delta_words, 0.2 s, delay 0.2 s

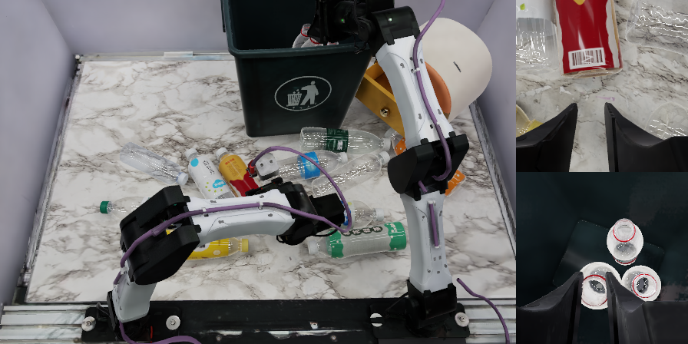R 129 683 739, -49 50 71, 87 16 47, 24. L 14 887 397, -32 65 69, 90 -1 43, 28. Camera 974, 0 87 48, 100 0 0

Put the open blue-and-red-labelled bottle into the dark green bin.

R left 26 down 16 near 6 tipaway 3 ccw 9 tipright 6 close 14 L left 1 tipaway 0 close 1
